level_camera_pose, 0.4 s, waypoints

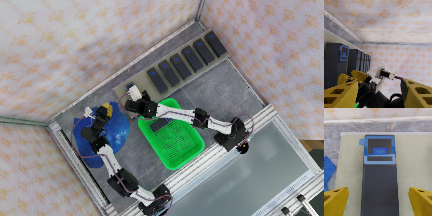R -145 1306 234, -33 78 53, 84 -1 54, 73. L -281 1207 167, 44 5 90, 0 -100 5, 52. Camera 1424, 0 99 13, 100 0 0
R464826308467578553584499554073 L430802292544505590500400505052

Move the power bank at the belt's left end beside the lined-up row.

R463831310467578553584499554073 L430802292544505590500400506052
